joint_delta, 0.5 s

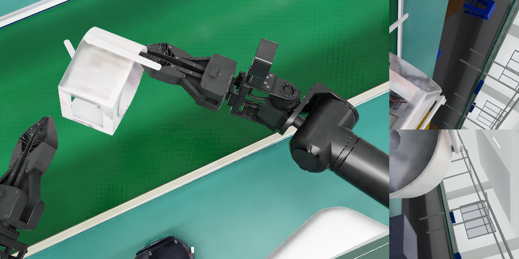R joints -8 -24 30 -95 -39 -5 18, 534 -10 276, 72 69 8, 69 -67 -27, 4. L joints 17 34 14 -128 65 36 -15, 463 174 328, 75 -65 -14, -53 -71 47, 0. Camera 183 50 1055, 23 -11 -97, -42 -91 0

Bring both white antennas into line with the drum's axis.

R536543448488208648510496 L312455368843369327237500
